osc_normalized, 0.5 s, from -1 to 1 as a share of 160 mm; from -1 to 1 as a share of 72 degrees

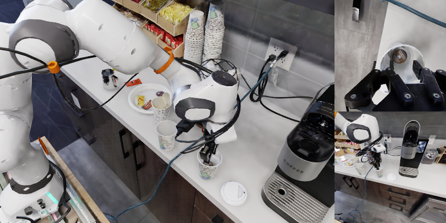R 496 -327 111, 0 0 -100, 97 26 0, 44. Camera 13 -649 863, 48 55 -69, 75 -66 0

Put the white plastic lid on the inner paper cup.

[0.017, -0.157, 0.116, 0.001, -0.001, 0.038, -0.91]
